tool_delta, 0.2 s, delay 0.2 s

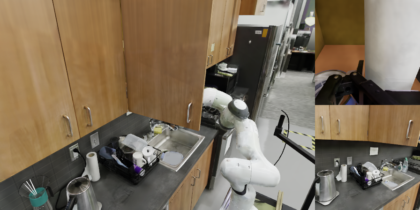R -155 392 1264, -78 28 56, 59 0 81, 78. Camera 1038, 0 42 91, 100 0 0

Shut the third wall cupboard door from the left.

R505499496500500501501
